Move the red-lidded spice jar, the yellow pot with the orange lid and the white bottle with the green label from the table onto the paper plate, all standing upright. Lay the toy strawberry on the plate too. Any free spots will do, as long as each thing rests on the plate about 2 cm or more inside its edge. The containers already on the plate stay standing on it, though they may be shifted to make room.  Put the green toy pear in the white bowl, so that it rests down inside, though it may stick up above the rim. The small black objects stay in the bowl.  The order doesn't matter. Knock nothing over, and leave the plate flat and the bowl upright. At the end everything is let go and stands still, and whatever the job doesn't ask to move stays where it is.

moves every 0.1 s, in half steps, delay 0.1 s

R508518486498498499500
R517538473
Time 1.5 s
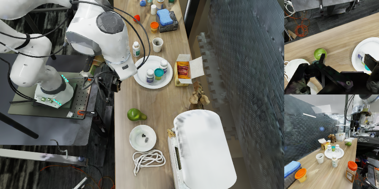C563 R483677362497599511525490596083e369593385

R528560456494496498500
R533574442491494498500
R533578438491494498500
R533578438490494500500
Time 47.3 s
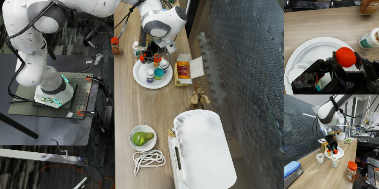C563 R505717418456590503504498600038e428605393

R512534491494494498490
R512526491494494498490
R512524491494494498490
R510524493496494499490
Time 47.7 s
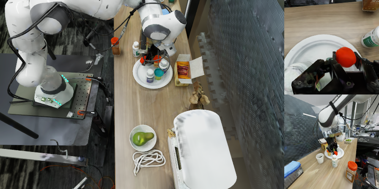C563 R505721418456590503504498600038e430606393

R510526493496494499490
R510526493496494499490
R510522493496494499490
R509516492496494499490
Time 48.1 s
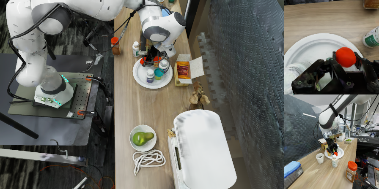C563 R505724418456590503504498600038e430607393

R510510493496492499490
R510508493496492499490
R512508491496494499490
R512508491496494499490
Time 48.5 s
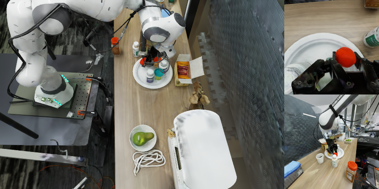C563 R505724418456590503503498600038e431607394

R509506494496494499490
R508504499
R509502502
R507500500
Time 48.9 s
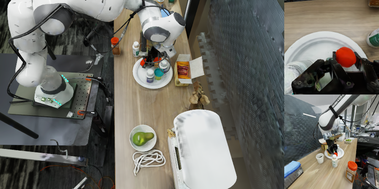C563 R506725417457590500501500600038e431608394

R506498499
hold
hold
R497498500
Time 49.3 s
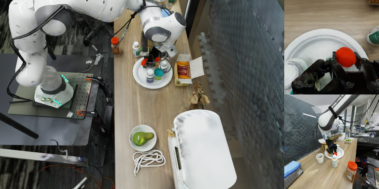C563 R507725417457590500500500600038e432608394

R494498501
R494498501
R496498499
R496498499
R496498499
R496498499
hold
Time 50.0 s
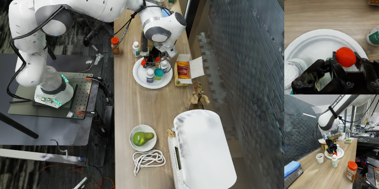C563 R507725417457590500500500600038e432608393

hold
hold
hold
R500500500500502500517
R500500500500502500517
